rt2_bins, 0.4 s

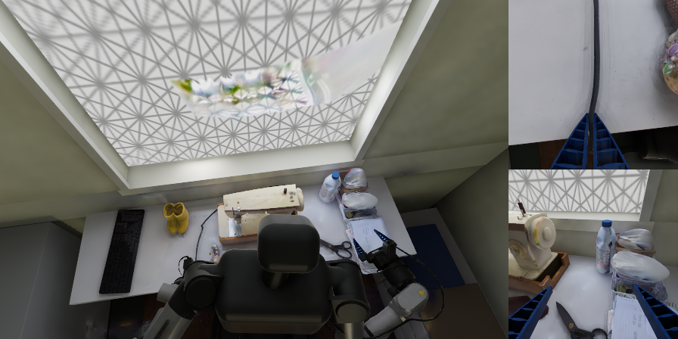R 242 -407 260, 88 39 -28, 40 -92 -2, 101. L 88 358 20, 39 2 -92, 6 -100 0, 5. Camera -143 34 1422, 52 3 -85, 3 -100 -2

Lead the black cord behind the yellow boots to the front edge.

0 128 128 128 128 128 128 0 174 160 159 133 131 124 255
